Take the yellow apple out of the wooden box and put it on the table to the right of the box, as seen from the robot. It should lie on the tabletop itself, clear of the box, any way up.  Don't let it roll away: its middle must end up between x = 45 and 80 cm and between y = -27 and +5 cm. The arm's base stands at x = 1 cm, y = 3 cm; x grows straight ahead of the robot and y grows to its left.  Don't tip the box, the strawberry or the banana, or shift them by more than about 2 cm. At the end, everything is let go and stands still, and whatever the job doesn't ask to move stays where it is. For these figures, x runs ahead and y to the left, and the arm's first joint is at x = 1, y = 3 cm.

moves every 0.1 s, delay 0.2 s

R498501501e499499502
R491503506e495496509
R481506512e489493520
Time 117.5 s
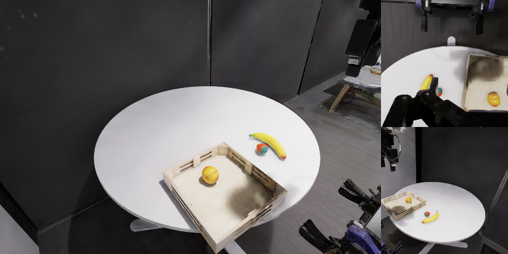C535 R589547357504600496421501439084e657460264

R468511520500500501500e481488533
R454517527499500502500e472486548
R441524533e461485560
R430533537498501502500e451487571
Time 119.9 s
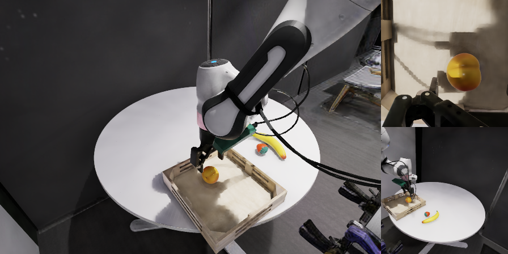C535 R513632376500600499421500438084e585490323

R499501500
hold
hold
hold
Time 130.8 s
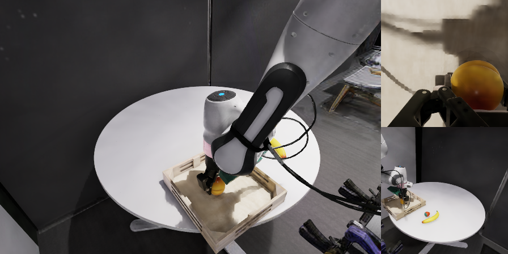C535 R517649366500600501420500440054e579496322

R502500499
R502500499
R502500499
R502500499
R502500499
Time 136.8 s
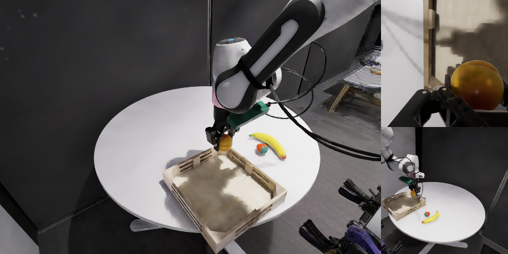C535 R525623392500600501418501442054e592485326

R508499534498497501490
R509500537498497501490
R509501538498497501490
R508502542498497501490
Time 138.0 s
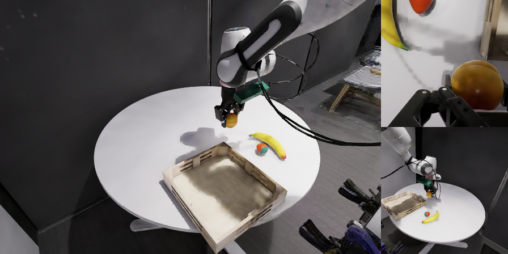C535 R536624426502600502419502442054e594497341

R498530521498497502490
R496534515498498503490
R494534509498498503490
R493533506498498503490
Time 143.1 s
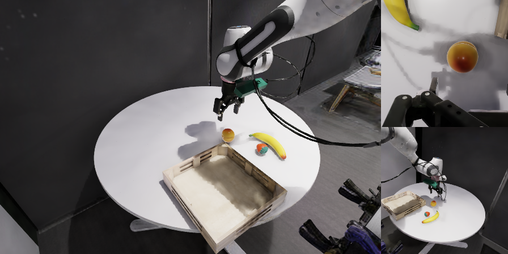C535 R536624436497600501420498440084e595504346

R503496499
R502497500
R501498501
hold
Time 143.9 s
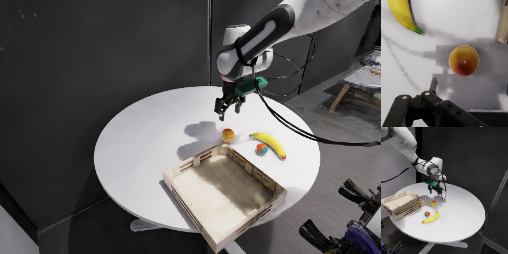C535 R537624435500600500421500439084e595503346

hold
hold
hold
hold
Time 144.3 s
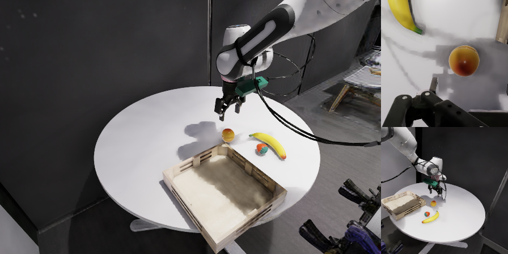C535 R537624435500600500421500439084e595503346

hold
hold
hold
hold
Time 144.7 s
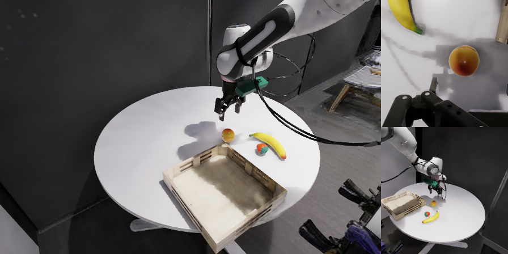C535 R537624435500600500421500439084e595503346

hold
hold
hold
hold
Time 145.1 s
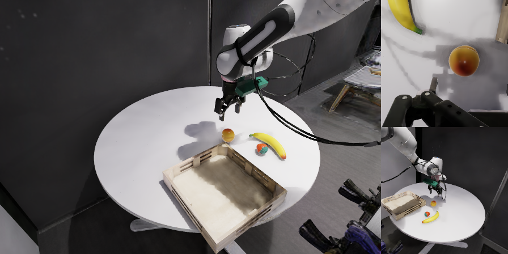C535 R537624435500600500421500439084e595503346

done
